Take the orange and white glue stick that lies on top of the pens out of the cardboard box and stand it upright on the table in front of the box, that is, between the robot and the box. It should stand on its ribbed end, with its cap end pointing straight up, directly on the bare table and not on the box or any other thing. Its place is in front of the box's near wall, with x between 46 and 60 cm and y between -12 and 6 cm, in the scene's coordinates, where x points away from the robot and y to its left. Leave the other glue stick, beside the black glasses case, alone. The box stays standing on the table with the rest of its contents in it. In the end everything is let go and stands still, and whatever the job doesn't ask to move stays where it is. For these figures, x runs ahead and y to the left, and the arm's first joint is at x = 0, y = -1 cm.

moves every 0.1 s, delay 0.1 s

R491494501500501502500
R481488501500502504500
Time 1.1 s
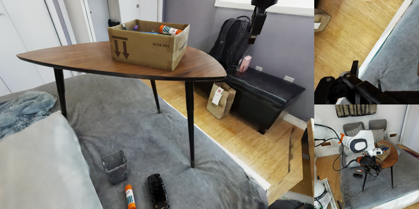C538 R590537401516596522463527411083e646434294

R468481502500503506500
R458476504500504508500
R454474504500505508500
R452475505499506507487
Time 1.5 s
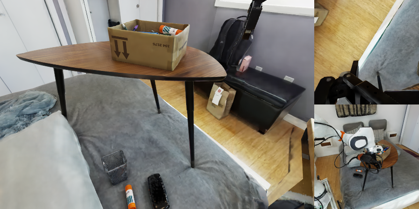C538 R579531401508597523458524412082e645434295

R452477505498506507487
R452479505498506507491
R451481505498506507490
R450482505498506506491
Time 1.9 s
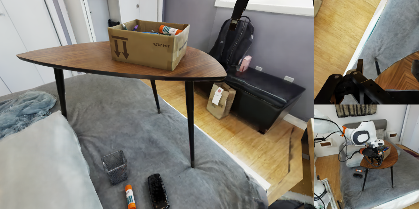C538 R565525402501597523453520414064e641434298

R450483505498506506493
R449484505498506507490
R449486505498506507489
R449487506498506507492
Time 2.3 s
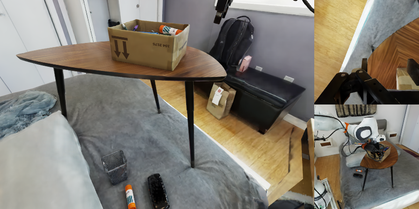C538 R553521402495597522448517416050e637435301

R448489506498506508489
R446490507499506508489
R445492508499506509489
R445495510499507510494
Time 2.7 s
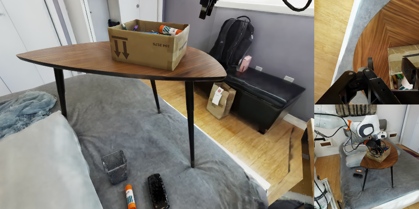C538 R540518402489597521443512418039e632436305

R449498510500506510500
R455500511500506509500
R462501509500505508500
R468500508500504507500
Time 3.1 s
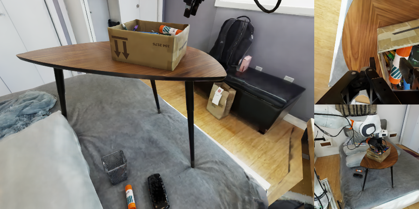C538 R526519404481596522438506421037e626437309

R473500507500504506500
R477500506500504505500
R480500506500503505500
R481501505500503505500
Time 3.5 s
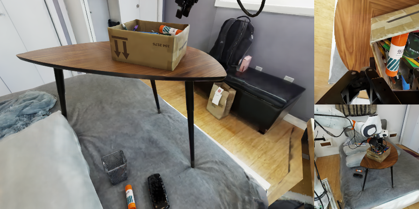C538 R522520405479595522436504423037e623438310

R482501505500503505500
R483501505500503505500
R484500504500502505500
R487499504500502504500
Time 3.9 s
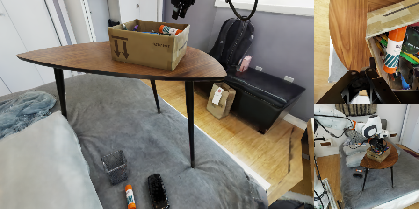C538 R519521405476594523435502424037e622439311

R489498503500501503500
R491498503
R492497502
R492497502
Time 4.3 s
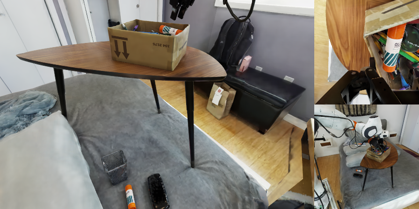C538 R518521405476594523435501424037e622439312

R492497502
R493498502
R495499502
R498500502
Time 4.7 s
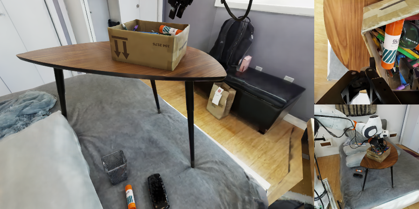C538 R516520406474594523435500424037e621439312

hold
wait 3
R500502494
R499505489
R498508485
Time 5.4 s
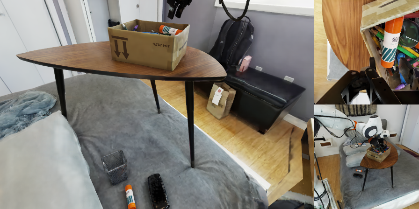C538 R516520406474594523434500425037e621439312

R498511483500501499500
R499518488
R499522495
R499526501
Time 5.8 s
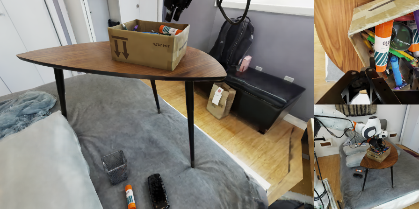C538 R513524402474594522434499425037e619440313

R499528504
R499525505
R500521504
R501515503
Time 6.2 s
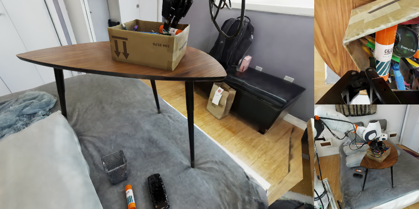C538 R512531404474594522433499425037e617441314

R502509502
R503505501
R504502500
R505502500
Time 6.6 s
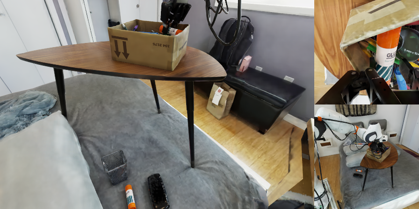C538 R511533404474594522433499425037e616442315

R505502500
R505502500
R505502500
R504502500501500499462
R504502500501500500462
R504501499500500500466
R503500499500500500472
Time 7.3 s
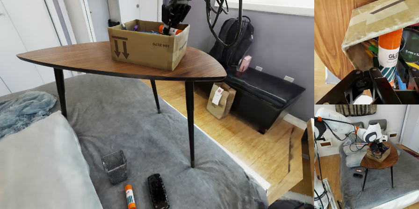C538 R512533405474594523434500425028e616442315

R503500498500500500472
R503500498500500500472
R503500498
R503500498
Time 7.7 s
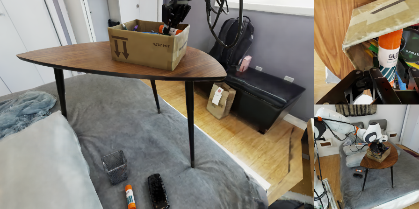C538 R512533405474594523434500425028e616441315

R503500498
R502500499
R501495499
R500489498
R499476498
R498464498
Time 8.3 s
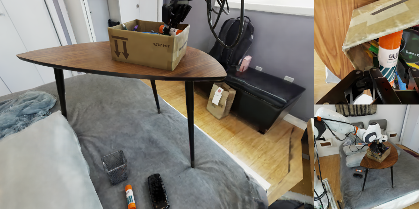C538 R512533404474594524434500425028e617441314

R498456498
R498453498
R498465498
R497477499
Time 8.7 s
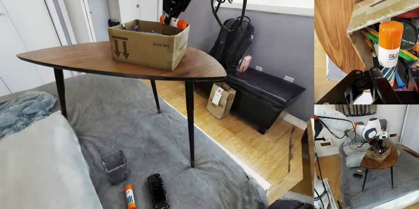C538 R513522404473593524434500425025e619440313

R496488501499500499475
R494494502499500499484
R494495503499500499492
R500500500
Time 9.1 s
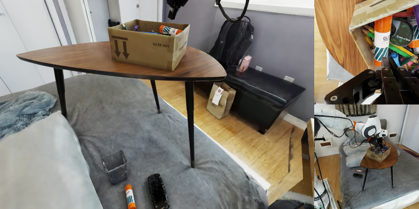C538 R513520403474594523434500425000e620439312

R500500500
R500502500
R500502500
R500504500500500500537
